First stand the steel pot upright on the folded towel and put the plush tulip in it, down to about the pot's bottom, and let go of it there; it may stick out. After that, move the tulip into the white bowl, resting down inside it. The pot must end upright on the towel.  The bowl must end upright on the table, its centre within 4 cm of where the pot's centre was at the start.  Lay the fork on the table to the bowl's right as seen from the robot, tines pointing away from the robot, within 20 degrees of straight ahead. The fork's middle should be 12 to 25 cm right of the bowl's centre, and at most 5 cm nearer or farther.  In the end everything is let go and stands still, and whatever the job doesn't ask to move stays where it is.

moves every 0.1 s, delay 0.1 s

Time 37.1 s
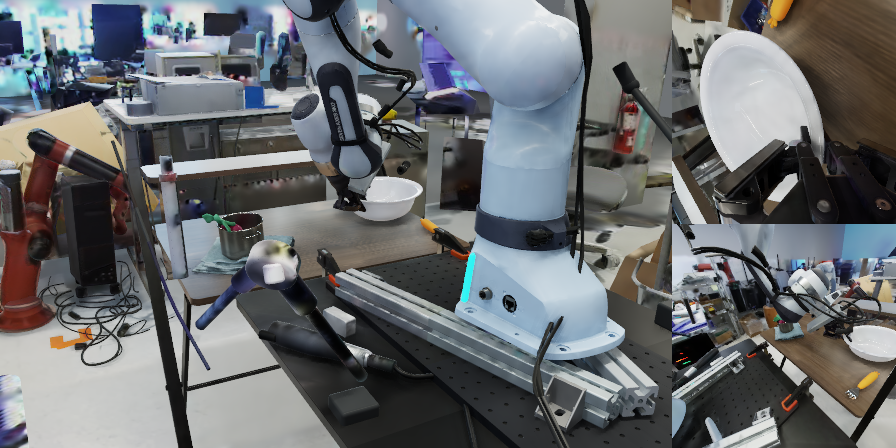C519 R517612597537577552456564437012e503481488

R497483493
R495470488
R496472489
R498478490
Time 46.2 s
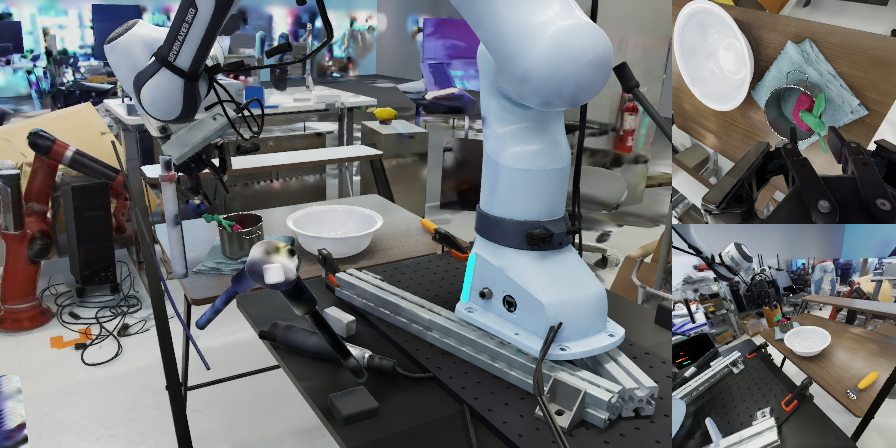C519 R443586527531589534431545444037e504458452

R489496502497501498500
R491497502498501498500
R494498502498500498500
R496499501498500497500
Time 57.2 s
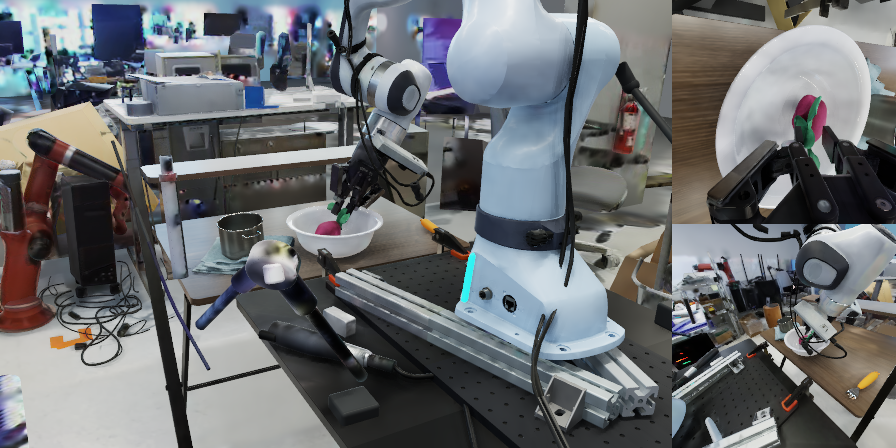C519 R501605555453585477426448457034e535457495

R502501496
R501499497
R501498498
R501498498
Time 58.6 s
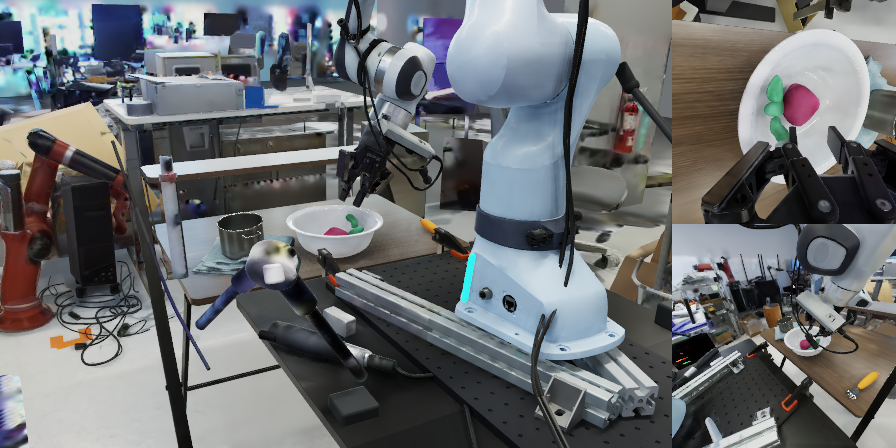C519 R508597559458588480422453458037e538453491

R543500515502504490500
R544507517502504488500
R535508514502503490500
R536510516502504490500
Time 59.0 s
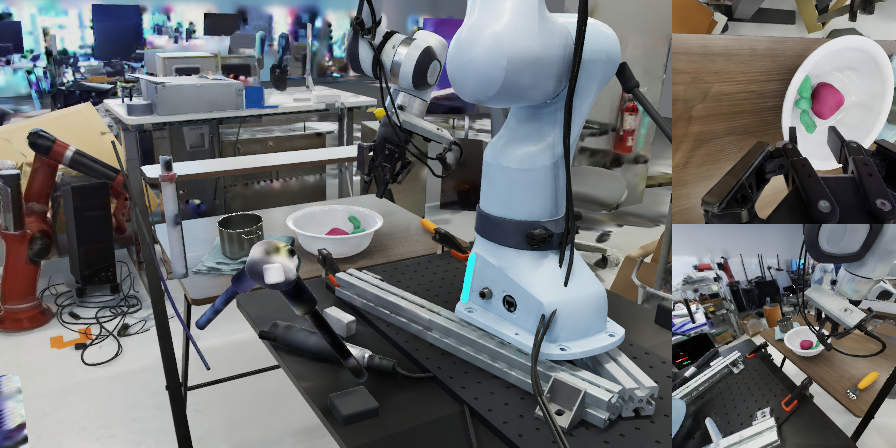C519 R520595564466593484417462460037e540451490

R538512518503504489500
R544515521503504487500
R536514518503503489500
R537515519503503489506
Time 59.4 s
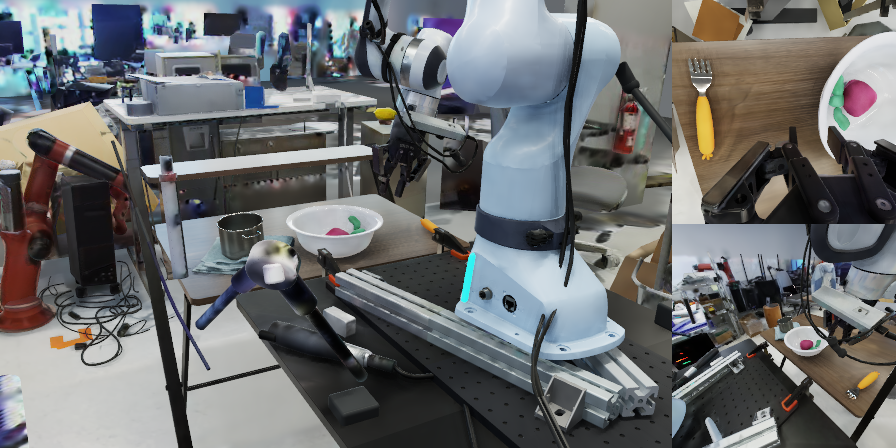C519 R531596568474596489412472462037e541451491

R538515522503504488506
R542515524504504487505
R536513522503503489500
R532513521503503490500
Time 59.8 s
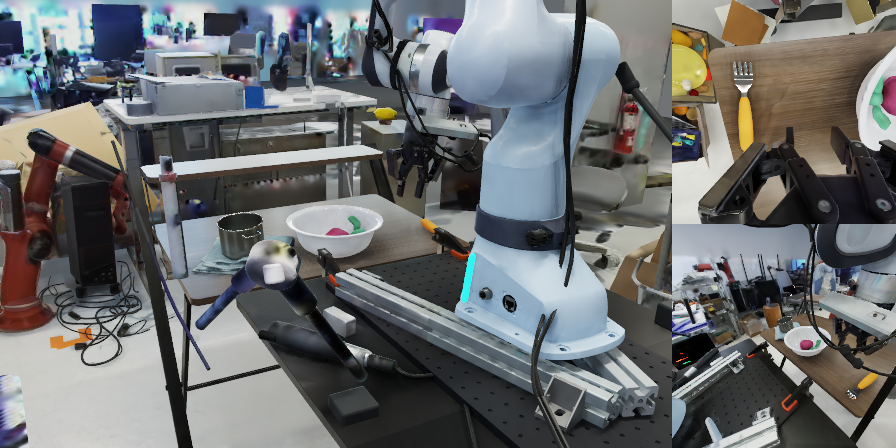C519 R542599573484599494408483466043e540453493

R528512520502502491500
R526511519502502492500
R523510518502502492500
R521509516501501493500
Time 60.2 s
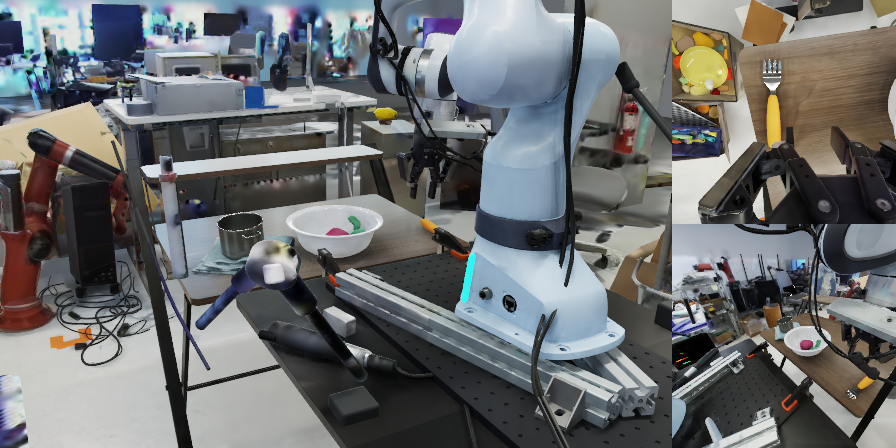C519 R549601576491600497406490468043e539455495

R517509515501501494500
R515508514501501495500
R514508513501500495500
R514507512500500495500
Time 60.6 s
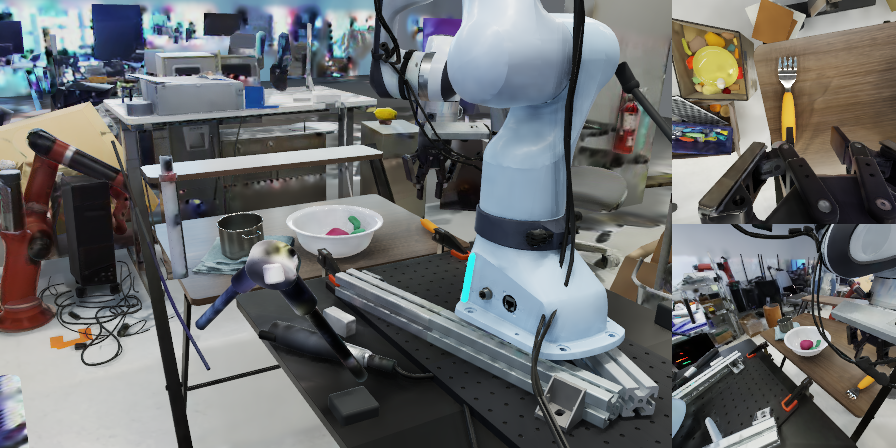C519 R553602579495600499405495470043e538456496

R514507512500500495500
R512507511500500496500
R510506510500500497500
R508506508
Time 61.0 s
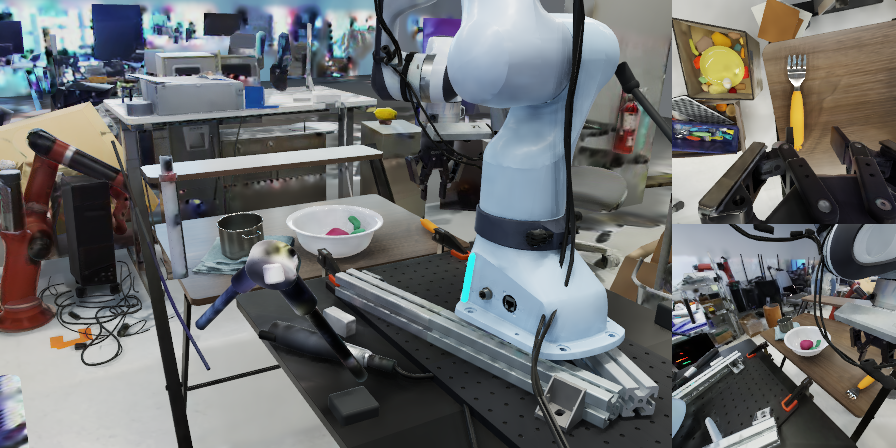C519 R556602580497600500404497471043e538457497

R506505508
R506505508
R506505508
R505505506
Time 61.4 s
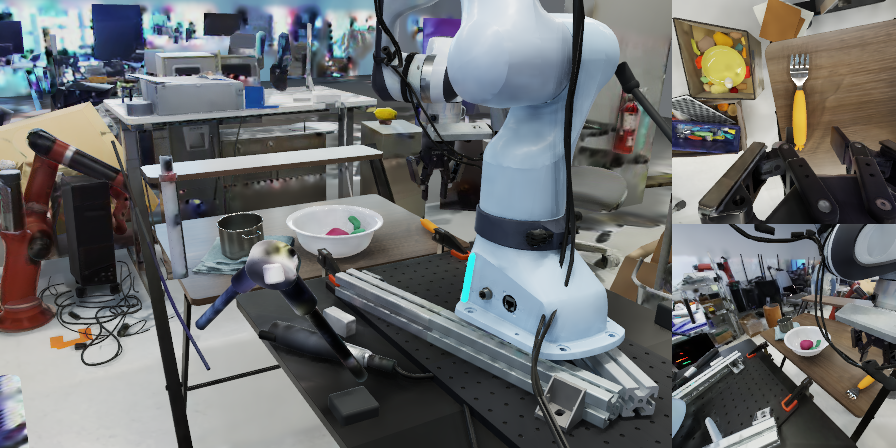C519 R556602581498600500404498471043e538458497

R503505504
R500503502
hold
R498499499
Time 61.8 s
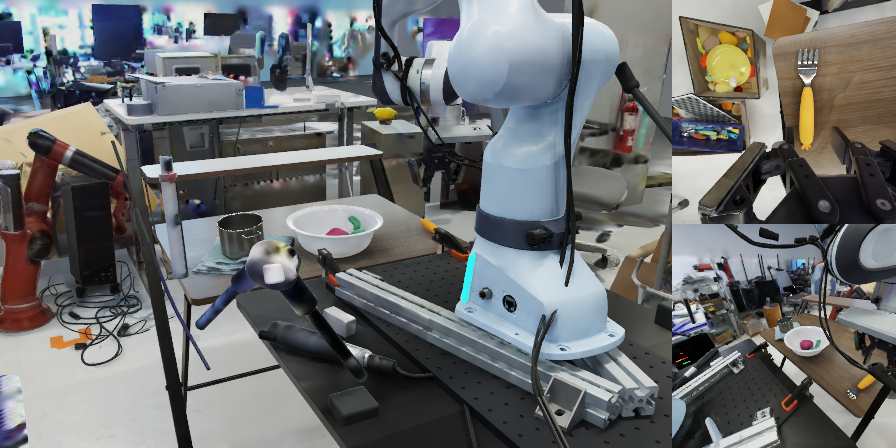C519 R558604582500600500405500470043e536460498

R498498498
R499498497
R499498498
R499498498
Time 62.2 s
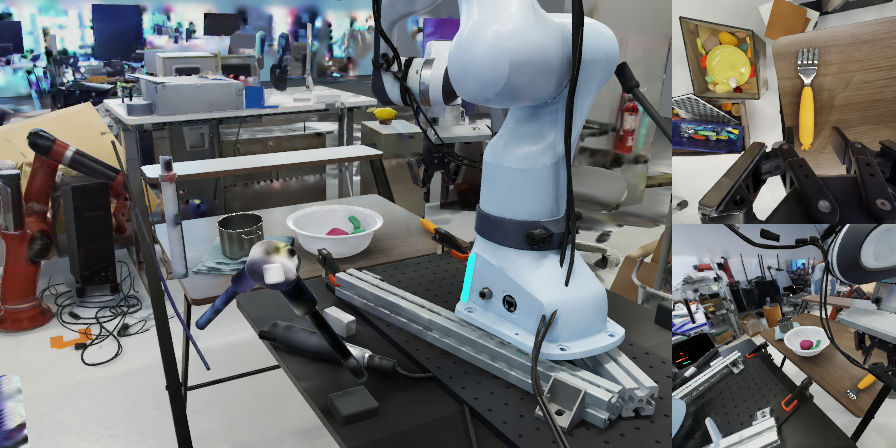C519 R558604582500600499405500470043e536460499

R498498498
R498498499
R499498499
R498511499
R497523499500499501500
R497538499
R499551500501498500500
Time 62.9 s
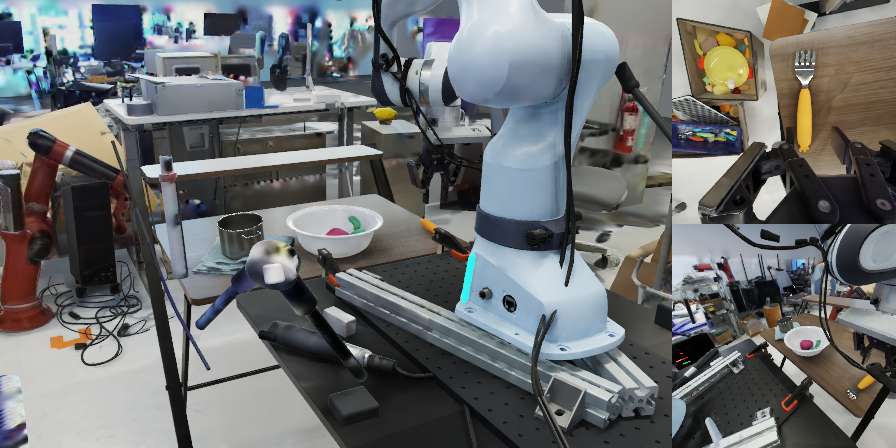C519 R557606581499600498405498470043e536461499

R502546504502497499500
R504541507502497498500
R504534509502498499500
R502526510503498500500
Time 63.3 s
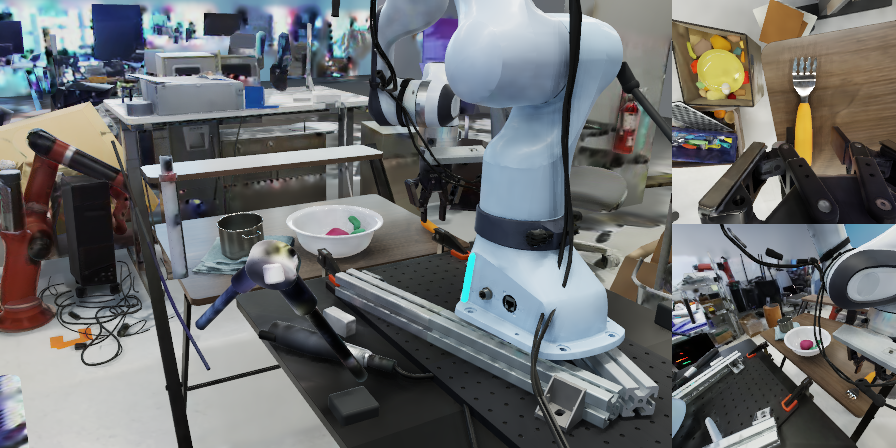C519 R556616579499600497405498470043e536466504

R502520509503498500500
R503515508503499500500
R502511507
R502509507
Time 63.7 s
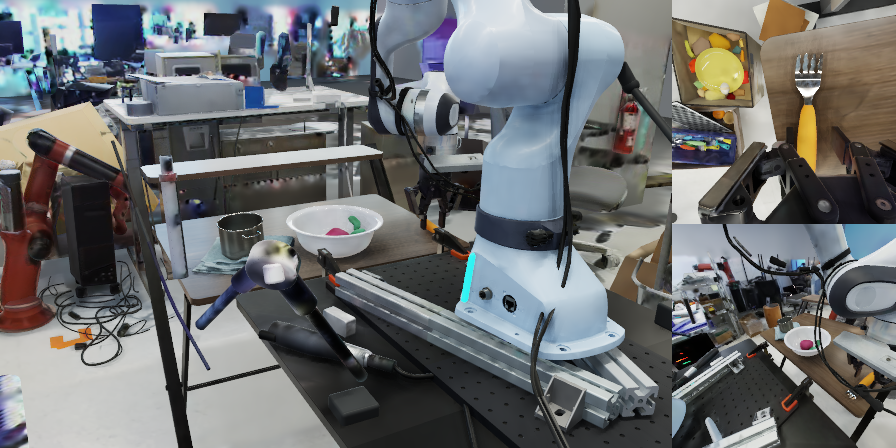C519 R556620580499600497405498469043e536470506

R502508506
R502509506
R502509505
R502508504502498500460
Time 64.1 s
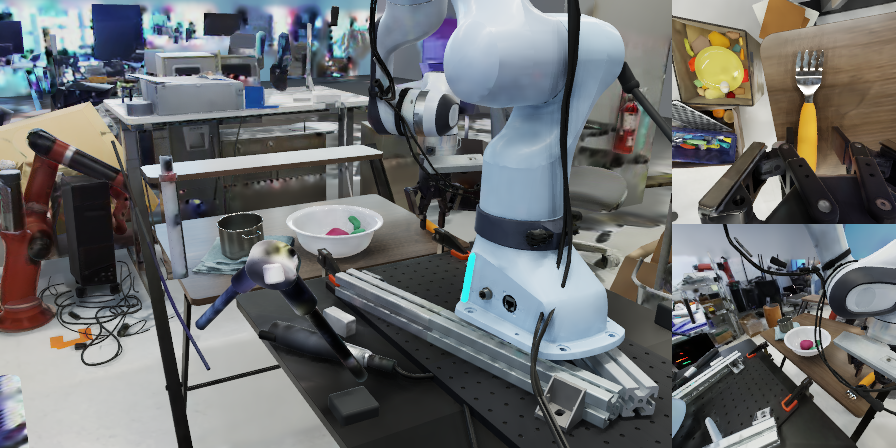C519 R556621581499600498405498469043e536470507

R502506503501499500460
R501503502500499500460
R500501502500500500470
R499499501500500500479
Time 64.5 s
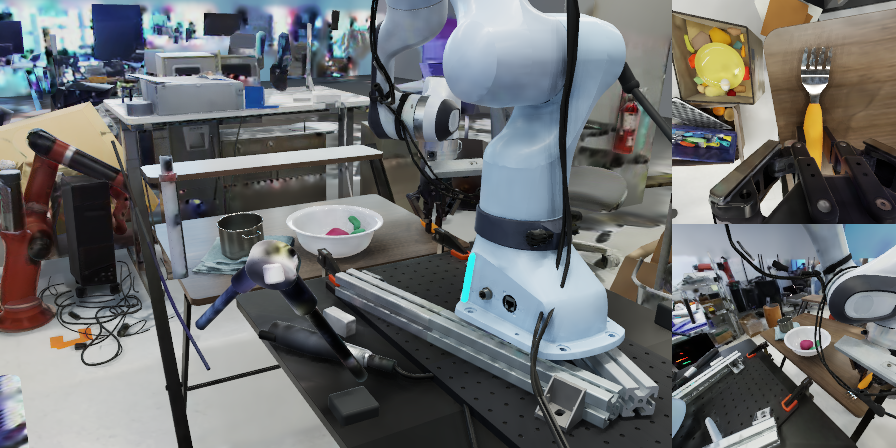C519 R557623582499600499405499468021e536471508

R499499499500500500480
R500499499500500500480
R500499499500500500480
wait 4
R500490499500501500490
R500481499500503500490
R500470499500508500490
R500461497500514500490
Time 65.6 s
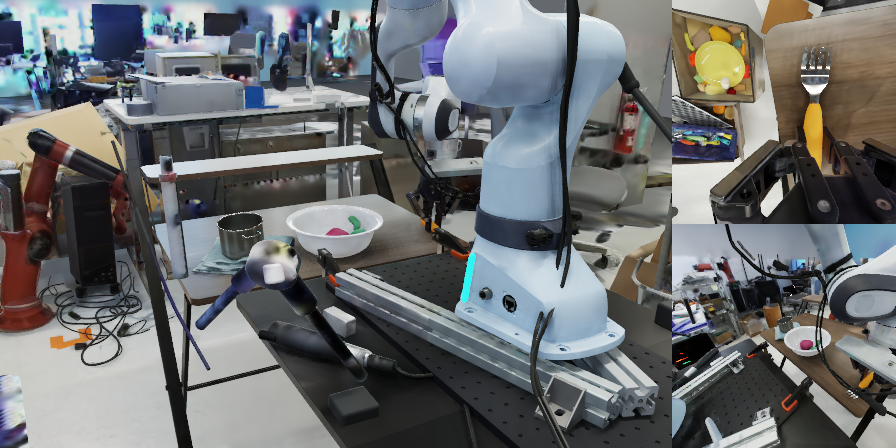C519 R557622583499600500405499469020e536471507

R498466493498512500490
R497475489497508500490
R498485487497504500490
R501492486497503499490
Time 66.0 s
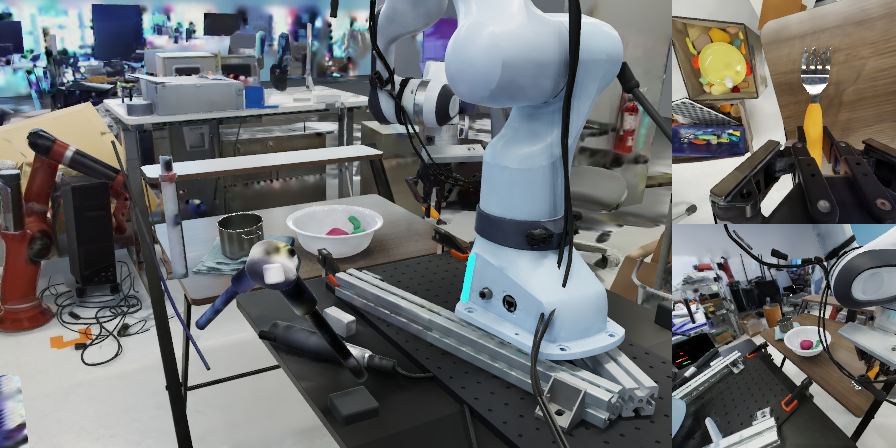C519 R556614585498600502402499478020e535467504

R502494487497502499490
R502494488497502499490
R501493491
R500494494
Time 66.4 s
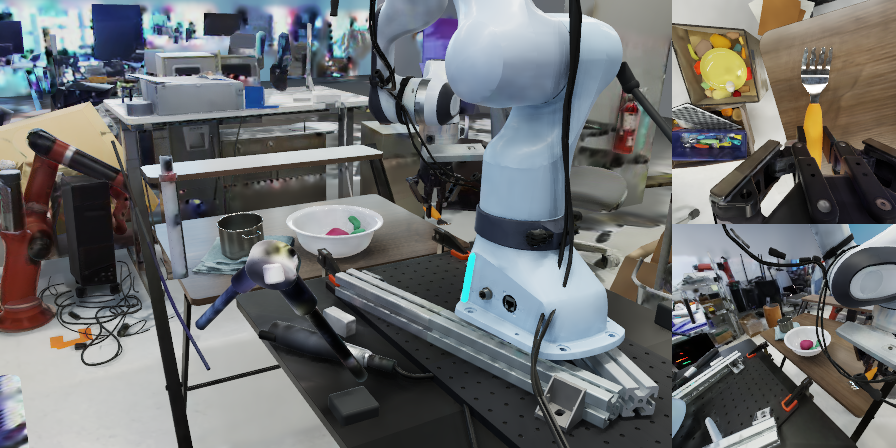C519 R557614583499600501402499480020e535466504

R499495497
R500498499
hold
hold
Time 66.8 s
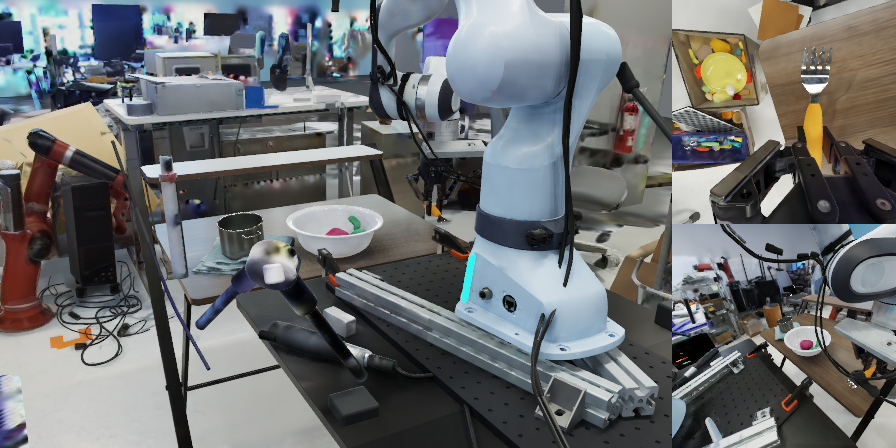C519 R556612582499600500402499480020e536465502

R500502501
R500502501
R500502501
R500502501
R500502501
R500502501
R500502501
R500502501500510500490
R500502501500520500490
R500502501500537500490
R500502502500549500490
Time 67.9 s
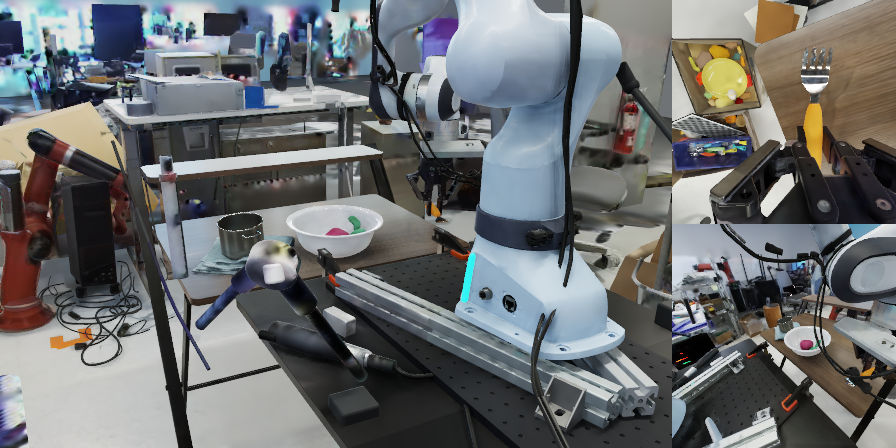C519 R557612581499600499400499491020e535465502

R499502502500558500490
R499502503500562500490
R499503504501563500490
R499503506501564500490
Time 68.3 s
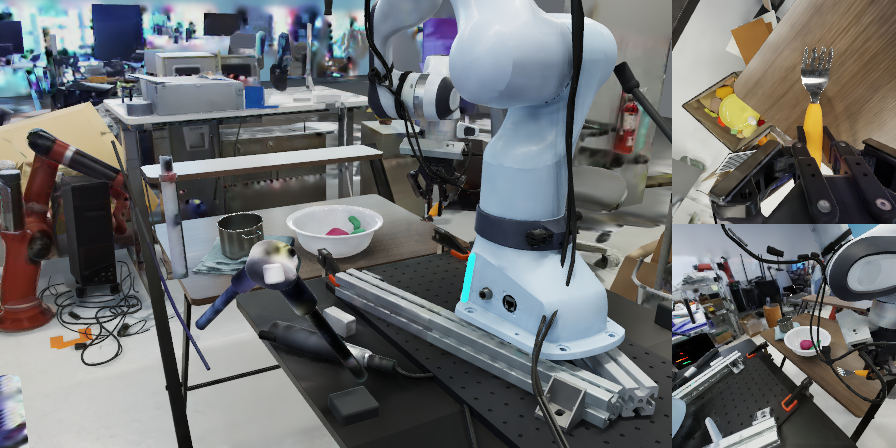C519 R556612580499600499411500546020e531466501

R499503507501564500490
R499503507501564500490
R499503508501564500490
R498503508501564500490
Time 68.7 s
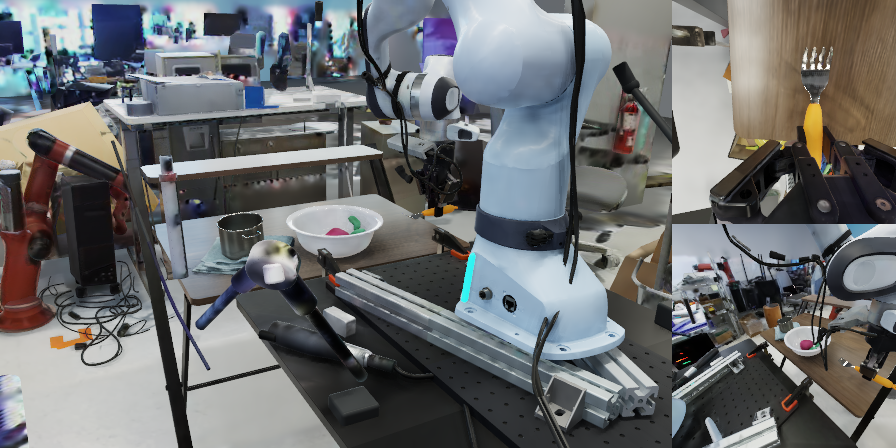C519 R556612580500600500457500590020e527467500

R498503509501564500490
R498503509501564500490
R498503509501560500490
R498503509501555500490
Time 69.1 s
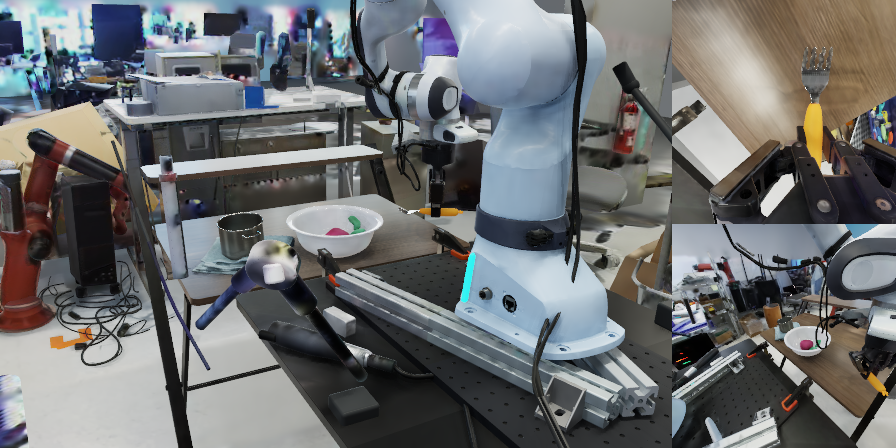C519 R556612581500600499520501598020e522470499

R491505504502545500490
R483506499502537500490
R476508494502532501490
R473508489501529501490
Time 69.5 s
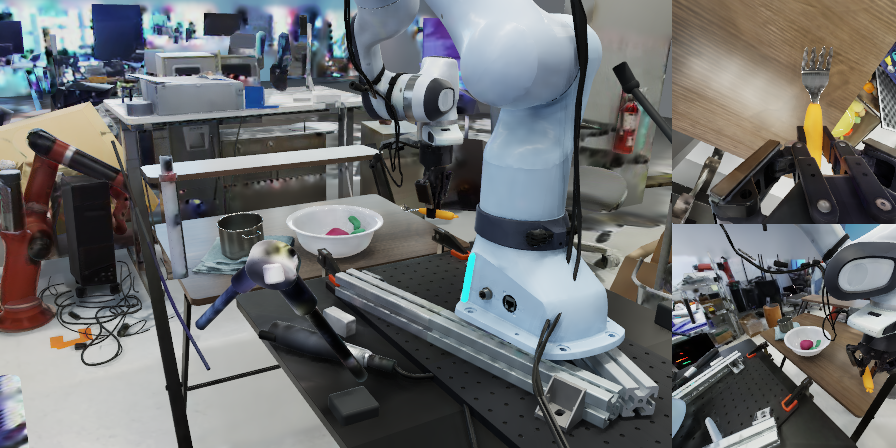C519 R554613581501600500561500579020e519472498

R474508486501528501490
R476507486501528500490
R479509488502526500490
R481512490502524500490
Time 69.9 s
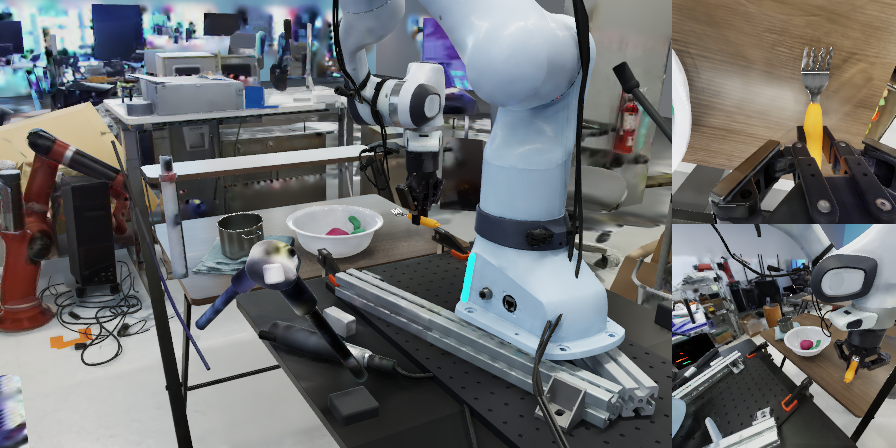C519 R546615576501600498580500560020e514473494

R489516495503516500490
R496520500503510500490
R500518503503505500490
R501515506503503500490
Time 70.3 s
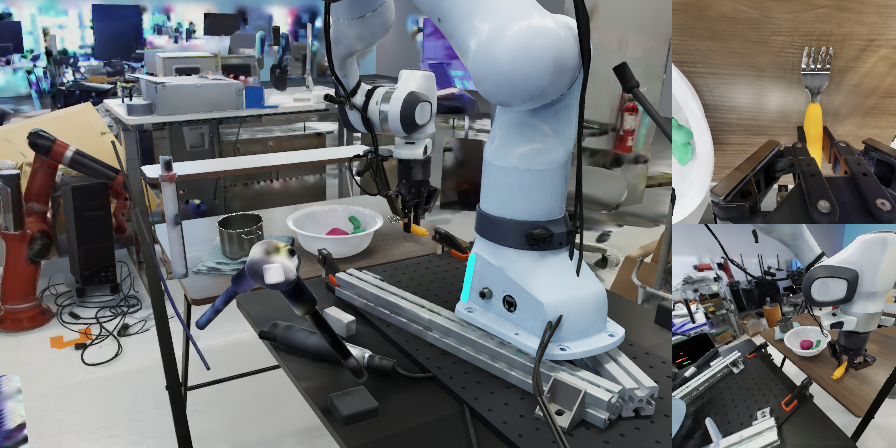C519 R542619573501600498588500547020e511475493

R500510508503502501490
R499506510504502501490
R498504512504502502490
R497503512504502502490
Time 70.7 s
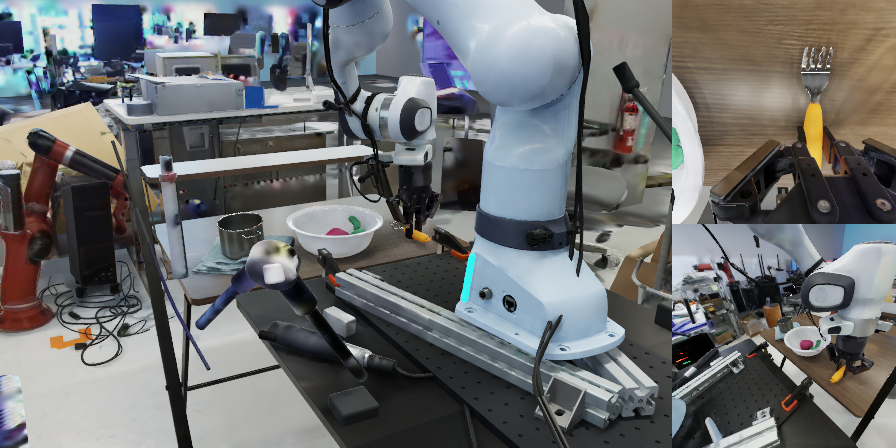C519 R543621571502600497588499547020e510477493

R497503511504502502518
R497503511504502502518
R497503509503501501518
R499502507502500501511
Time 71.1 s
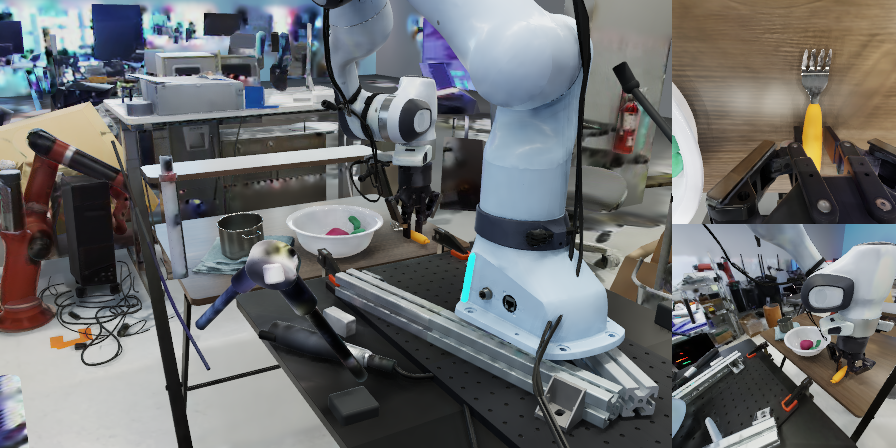C519 R542622573501600499589499545032e510477494

R500502504
R500501501
R501501500
hold
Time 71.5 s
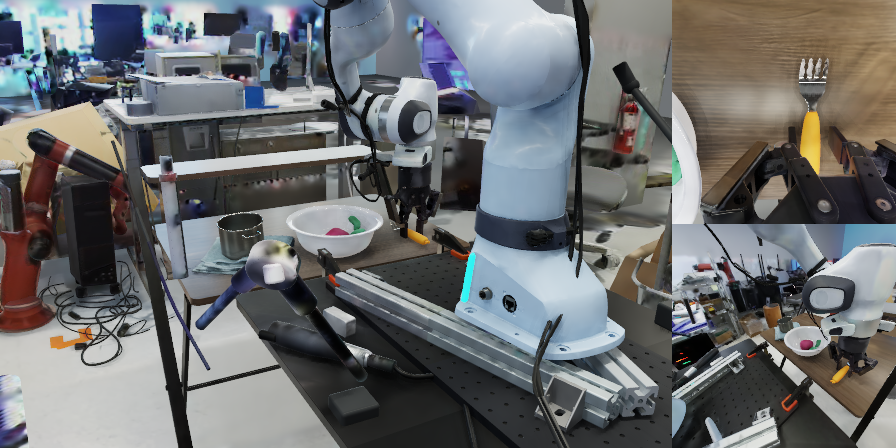C519 R542622575500600501590499544038e511477494

hold
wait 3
R500486499
R500472499
R500451499499500500522
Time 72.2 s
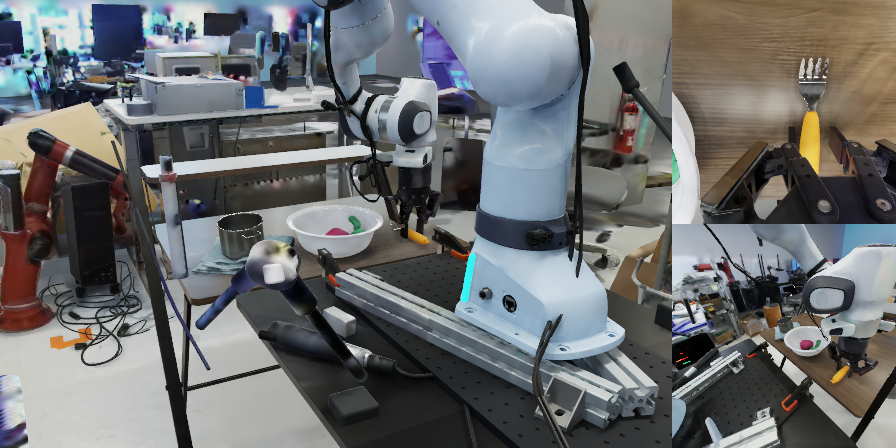C519 R542622575501600501589499545038e511477494

R498432496499500500522
R496420490497501501540
R494416483496502503538
R494438479496502504529
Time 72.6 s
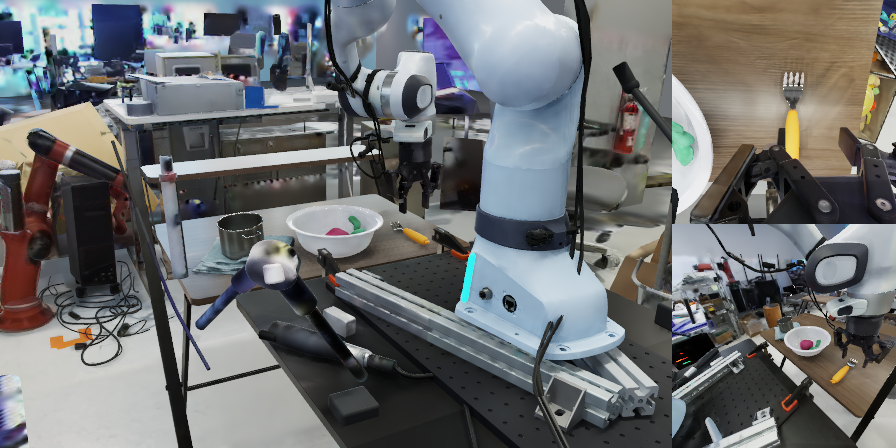C519 R543606580504600504588495547063e511470489

R495463477496503504520
R498484476495503503511
R500495478495502501500
R501497481495502500500
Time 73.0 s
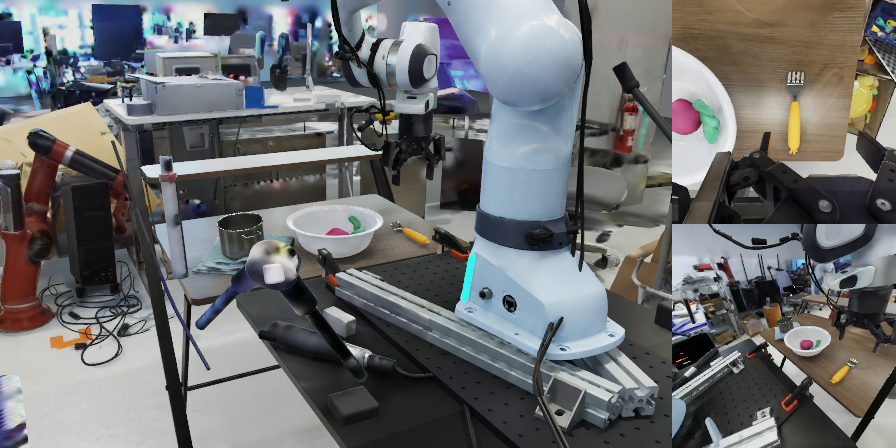C519 R542594579500600504589498546087e515461483

R500496484496502500500
R499495487497502500500
R498494492
R498495496
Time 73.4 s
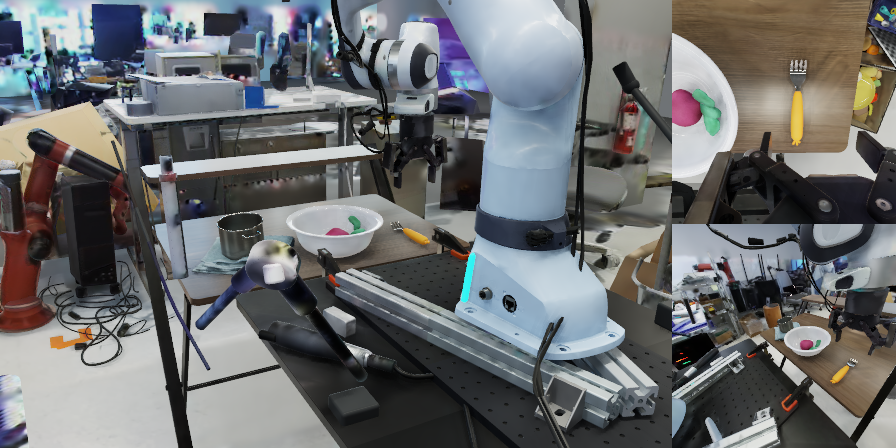C519 R542595575502600501589498545087e515460482

R499497499
hold
hold
hold
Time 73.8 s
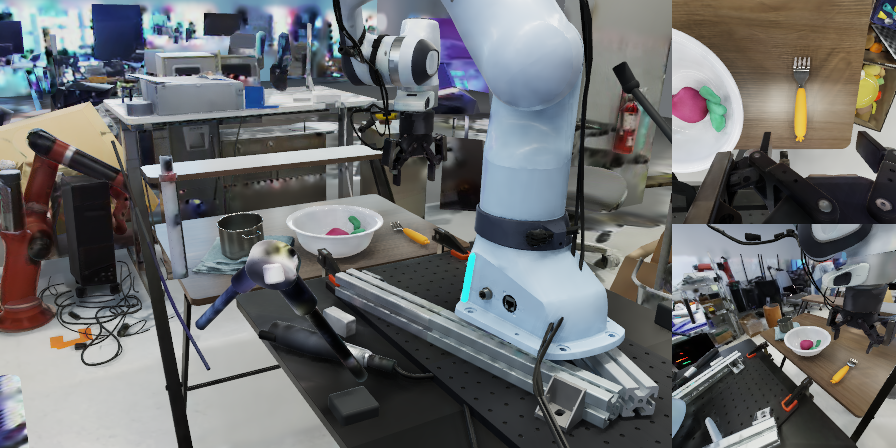C519 R542593574501600500590499545087e516458481

R501501502
R501501502
R501501502
R501501502
R501501502
R501501502
R501501502
R501501502
R501501502
R501501502
R501501502
R501501502
R500501502
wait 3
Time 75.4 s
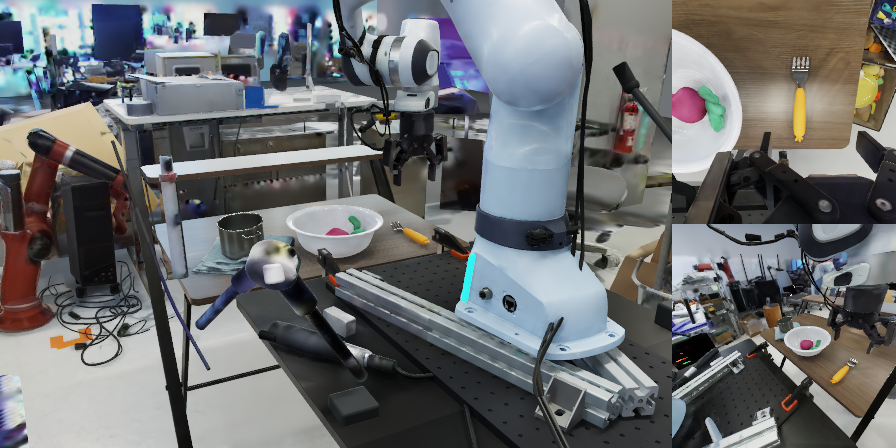C519 R542593574501600501589499545087e516459481

hold
hold
hold
hold
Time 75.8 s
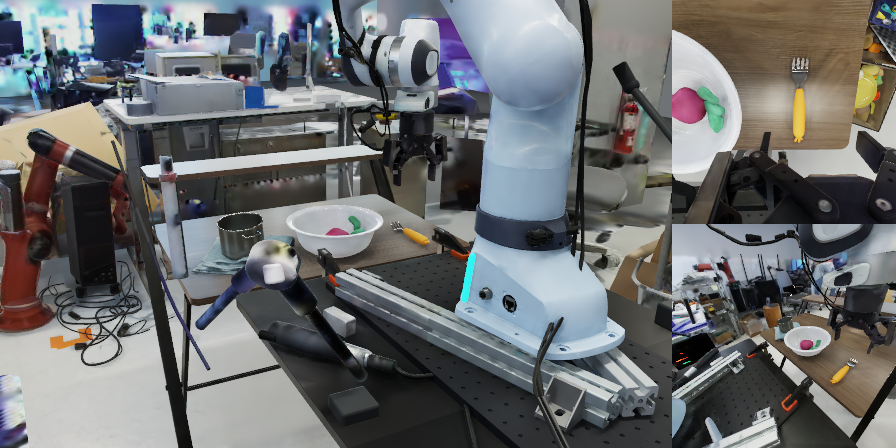C519 R542593575501600501589499545087e516459481

done
